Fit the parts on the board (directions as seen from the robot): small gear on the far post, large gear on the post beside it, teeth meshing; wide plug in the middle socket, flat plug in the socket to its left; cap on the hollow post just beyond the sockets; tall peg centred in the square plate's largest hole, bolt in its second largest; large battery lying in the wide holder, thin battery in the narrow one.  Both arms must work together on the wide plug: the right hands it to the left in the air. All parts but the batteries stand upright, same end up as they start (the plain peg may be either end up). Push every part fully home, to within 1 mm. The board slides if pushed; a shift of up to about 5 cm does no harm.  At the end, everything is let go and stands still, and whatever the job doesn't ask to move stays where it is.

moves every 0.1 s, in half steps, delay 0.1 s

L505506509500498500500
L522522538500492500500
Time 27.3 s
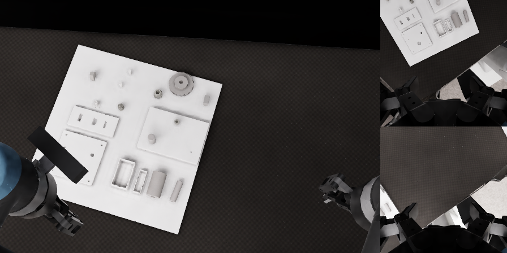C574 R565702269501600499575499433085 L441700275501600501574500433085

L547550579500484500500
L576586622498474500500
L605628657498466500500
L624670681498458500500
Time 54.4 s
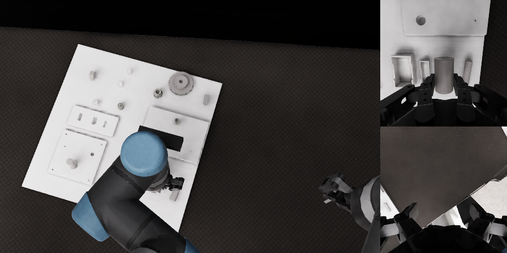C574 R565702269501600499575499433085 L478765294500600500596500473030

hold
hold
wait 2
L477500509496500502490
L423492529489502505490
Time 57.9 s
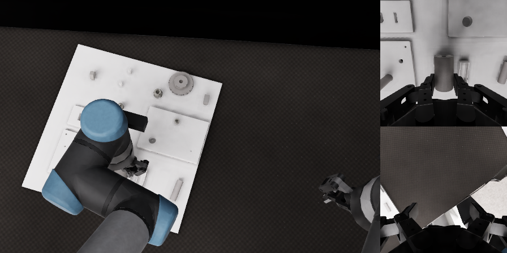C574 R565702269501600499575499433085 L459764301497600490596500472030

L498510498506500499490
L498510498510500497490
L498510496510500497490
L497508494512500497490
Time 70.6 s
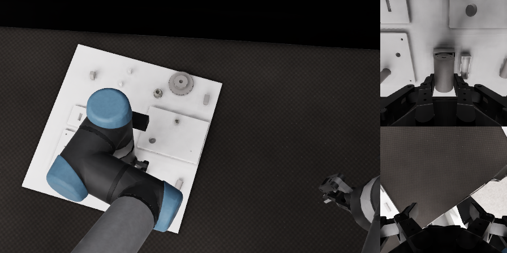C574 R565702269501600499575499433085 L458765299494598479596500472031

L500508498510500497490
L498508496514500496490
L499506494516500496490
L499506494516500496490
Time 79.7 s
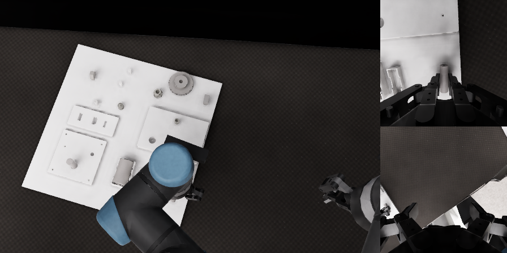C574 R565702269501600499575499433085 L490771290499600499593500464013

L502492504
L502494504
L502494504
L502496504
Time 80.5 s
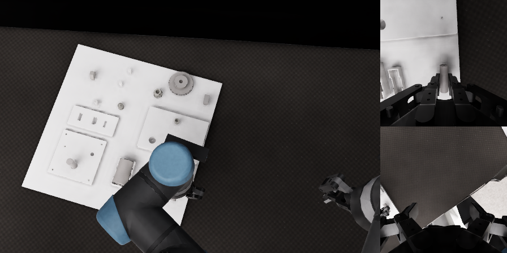C574 R565702269501600499575499433085 L490770291500600500593500464013

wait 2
L473496509496498502490
L415484528487490506490
L358468541475482509490
L344462540473480509490
L373468531477484507490
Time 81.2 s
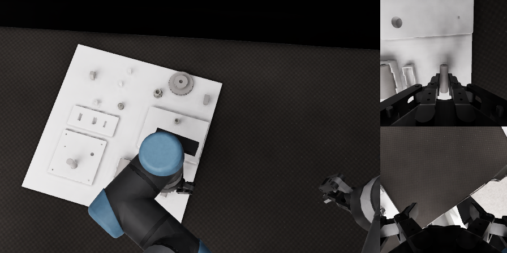C574 R565702269501600499575499433085 L479768294497600494595501468013

L415476518484490504490
L453486509492494501490
L476494503
L490496501
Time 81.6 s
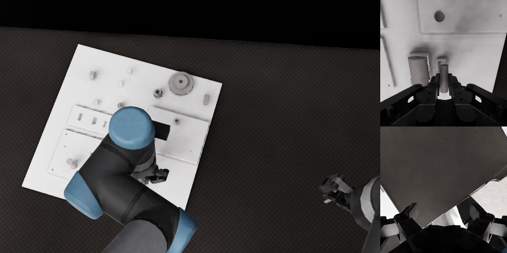C574 R565702269501600499575499433085 L469765297496599487596500472013

L496498500
hold
hold
hold
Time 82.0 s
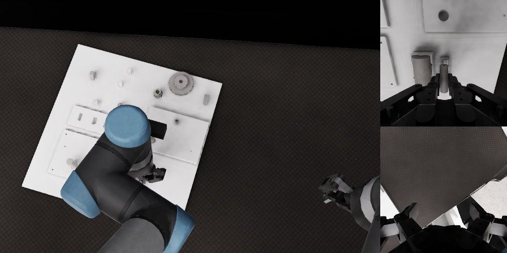C574 R565702269501600499575499433085 L469765297496599487596500473013

hold
L502504500
L500506500
L500508500
L500512498
L500512496
L500514496
L498516496
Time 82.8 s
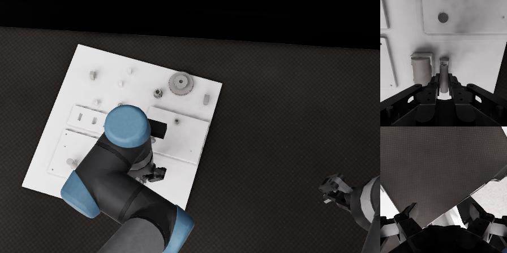C574 R565702269501600499575499433085 L469766297497599488596500473013

L498514496
L498516496
L497516494
L497514494
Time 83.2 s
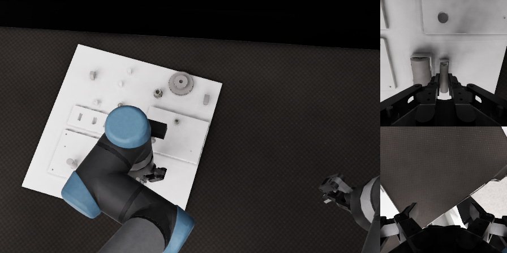C574 R565702269501600499575499433085 L469766297497599488596500473013

L497514494
L497514494
L497514494
L498514496
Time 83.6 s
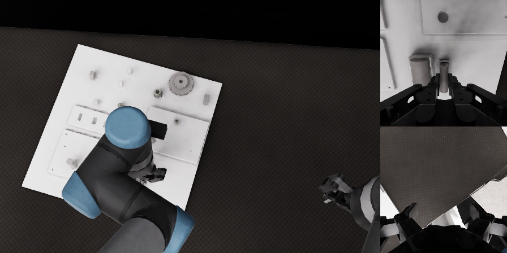C574 R565702269501600499575499433085 L469767297497599488596500473013

L498512498
L500512498
L500512498
L500512498504500500490
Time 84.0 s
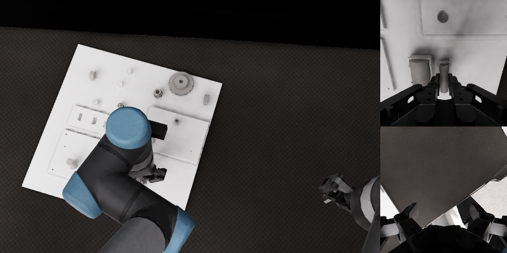C574 R565702269501600499575499433085 L469768297497599488596500473013

L500510498508500499490
L498510498512500497490
L498508496514500496490
L498508496516500496490
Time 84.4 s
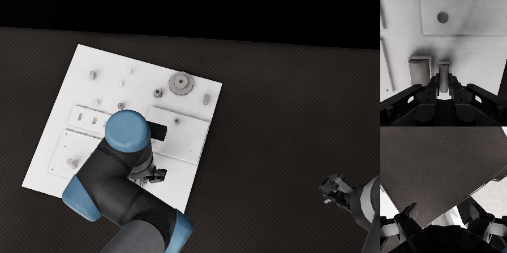C574 R565702269501600499575499433085 L469769297498600491596500473013

L500506496516500496490
L500506496516500496490
L500504498514500496490
L500504498510500499490
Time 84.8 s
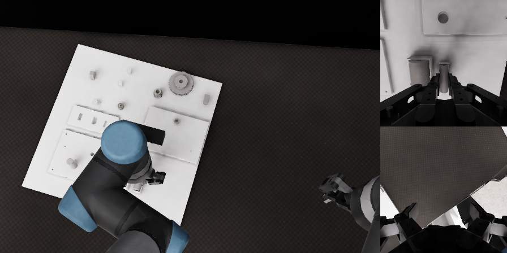C574 R565702269501600499575499433085 L469769297500600497596500473013

L500502498506500499490
hold
hold
hold
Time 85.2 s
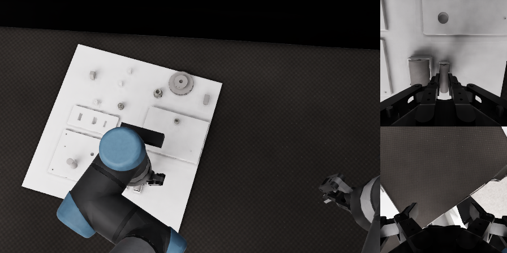C574 R565702269501600499575499433085 L469770297500600500596500473013

hold
hold
hold
hold
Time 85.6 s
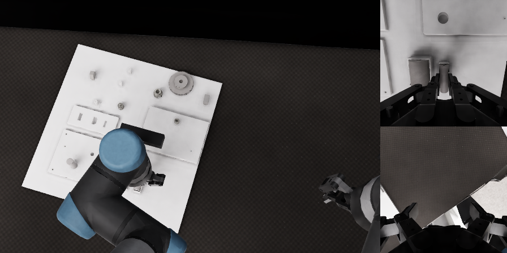C574 R565702269501600499575499433085 L469770297500600500596500473013

L500502500500500500514
L500502500500500500509
L500500500500500500509
L500498500500500500509
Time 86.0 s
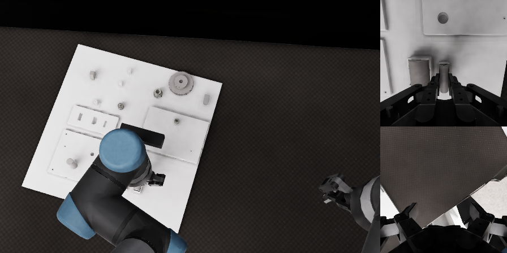C574 R565702269501600499575499433085 L469770297500600500596500473019

L500488500
L500480500
L500470500500500500505
L500464502500500500505
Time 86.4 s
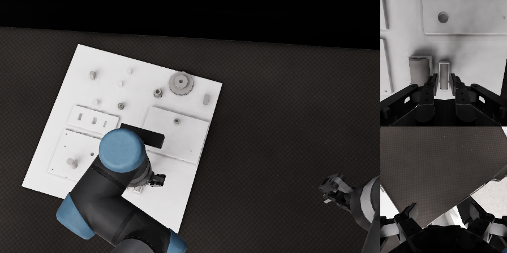C574 R565702269501600499575499433085 L469769297500600500596500473022

L500470502500500500505
L502478502500500500505
L502486504
L502490504
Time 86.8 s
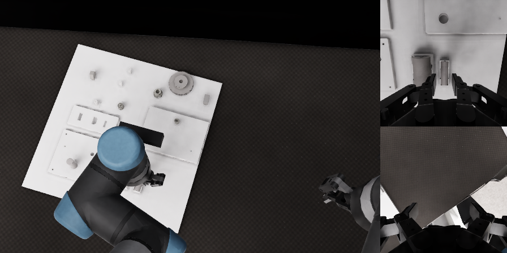C574 R565702269501600499575499433085 L468766296500600500596500473027

L502492504
L502494504
L502496504
L502498504
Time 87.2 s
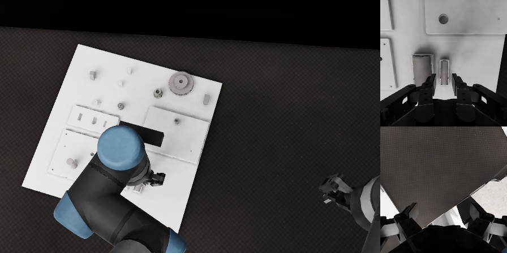C574 R565702269501600499575499433085 L469765297500600500596500473027

hold
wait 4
L510500515
L535494556
L569490611
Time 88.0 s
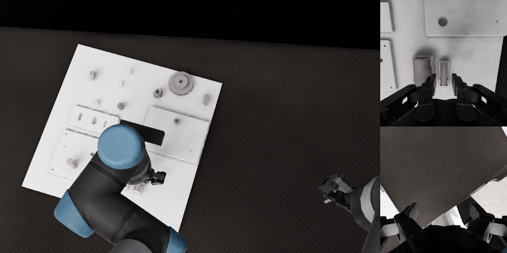C574 R565702269501600499575499433085 L470764298500600500596500473027

L599490664
L619496696
L618502700
L598508666
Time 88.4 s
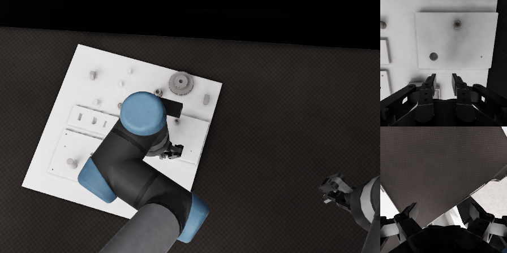C574 R565702269501600499575499433085 L482763318500600500596500473027

L566508615
L538508568
L518506534
L506504515
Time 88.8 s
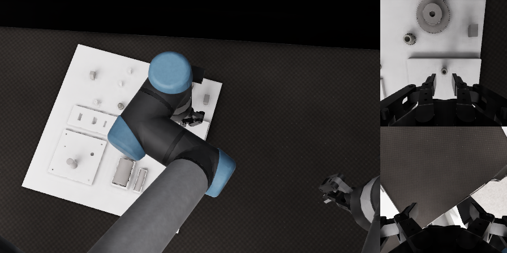C574 R565702269501600499575499433085 L490764331500600500596500473027

L501504506
L498504502
L496504500
hold
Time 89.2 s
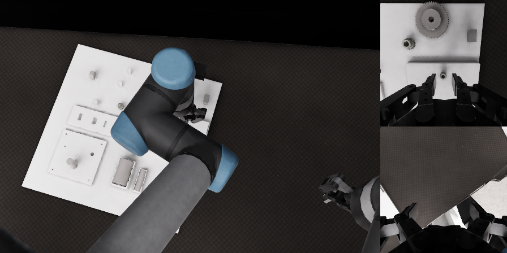C574 R565702269501600499575499433085 L490764332500600500596500473027

hold
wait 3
L500508500
L500526500
L500534498
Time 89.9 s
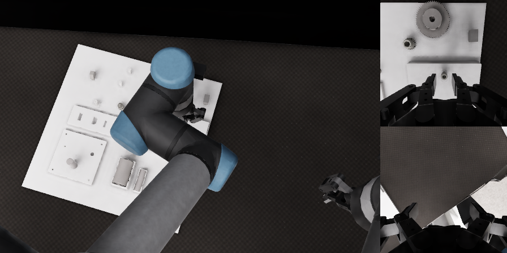C574 R565702269501600499575499433085 L490765332500600500596500473027

L500532498
L500524498
L500514498
L500508498
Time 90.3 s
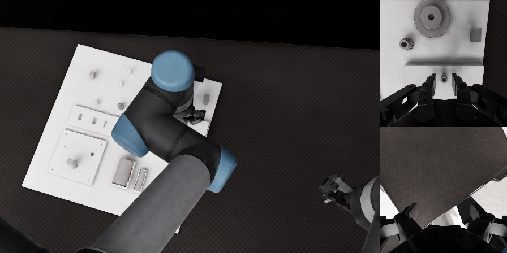C574 R565702269501600499575499433085 L490768332500600500596500473027

L500506498
L500504498
hold
hold
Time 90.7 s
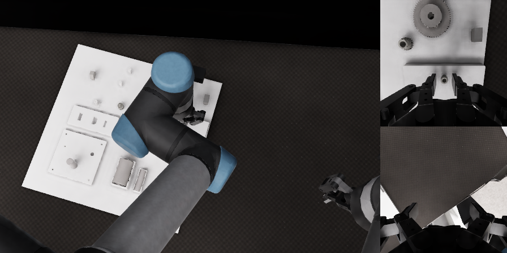C574 R565702269501600499575499433085 L490769332500600500596500473027

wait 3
L500498500500502500492
L500498500500502500492
L500498500500502500492
hold
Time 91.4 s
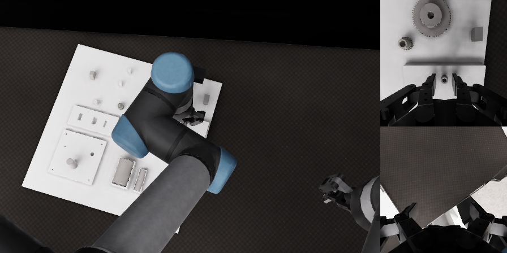C574 R565702269501600499575499433085 L490769332500600500596500472021

hold
hold
hold
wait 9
L502500502500500500481
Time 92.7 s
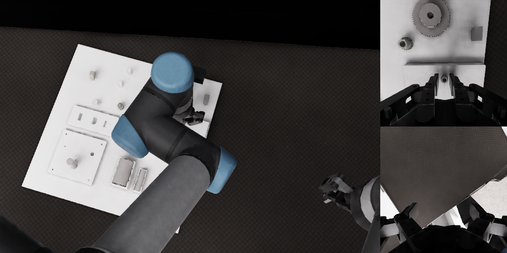C574 R565702269501600499575499433085 L490769332500600500596500472019

L502500502500500500481
L500500500500500500481
hold
L500502500500500500490
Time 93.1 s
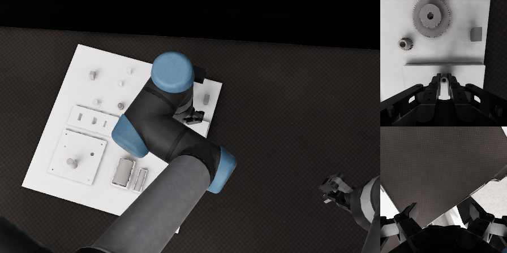C574 R565702269501600499575499433085 L490768332500600500596500472011

L500502500500500500489
L500502500500500500489
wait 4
L500500500
hold
L500498500
L500496500
L500492500
L502488502
L502484502
L502482502
L502480502
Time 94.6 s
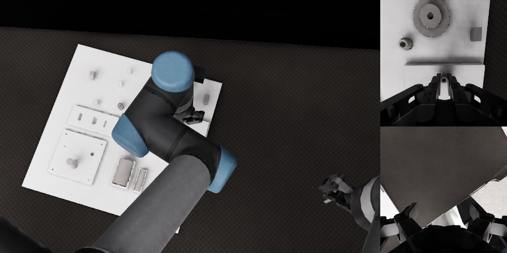C574 R565702269501600499575499433085 L490768332500600500596500472011

L502478502
L502474502
L500470502
L500466502
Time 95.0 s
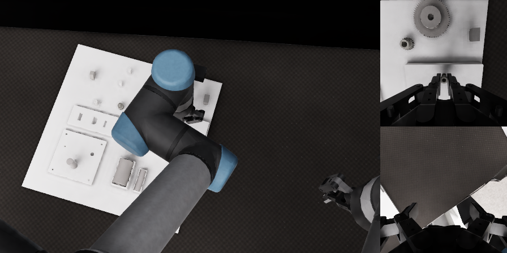C574 R565702269501600499575499433085 L490766332499600500596500472011

L500464502
L500470502
L500476502
L500482502
